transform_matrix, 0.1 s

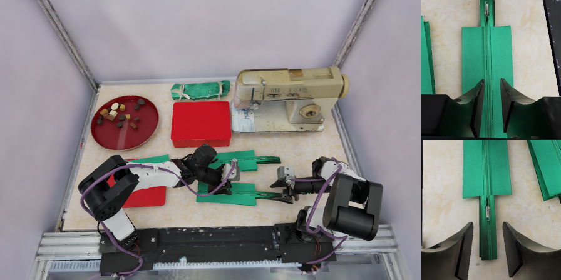R 138 -217 50, 13 88 -45, 99 -14 0, 41. L 156 -59 55, -17 -82 -55, -99 15 7, 22. Camera -168 6 954, 51 0 -86, -4 -100 -2
right matrix: 0.063 0.990 0.127 0.138 0.447 -0.142 0.883 -0.217 0.892 0.001 -0.451 0.050; gripper: 0.041
left matrix: -0.023 -0.986 -0.167 0.156 -0.553 0.151 -0.819 -0.059 0.833 0.074 -0.548 0.055; gripper: 0.022

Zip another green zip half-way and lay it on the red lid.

right matrix: 0.063 0.990 0.127 0.139 0.447 -0.142 0.883 -0.218 0.892 0.001 -0.451 0.050; gripper: 0.042
left matrix: -0.041 -0.994 -0.105 0.161 -0.521 0.111 -0.847 -0.102 0.853 0.020 -0.522 0.063
